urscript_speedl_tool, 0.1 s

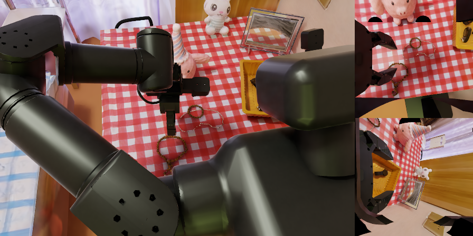R 336 656 646, -26 56 78, 95 -2 32, 108. L -12 742 453, 4 100 6, 0 6 -100, 72. Camera 807, 0 84 54, 100 -1 0

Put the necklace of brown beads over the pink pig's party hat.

speedl(in_tool([0.000, 0.000, 0.000, 0.00, 0.00, 0.00]), a=5) # right
rq_move(0) # right
speedl(in_tool([-0.022, 0.054, -0.007, -0.19, -0.11, -0.12]), a=5) # left
rq_move(85) # left
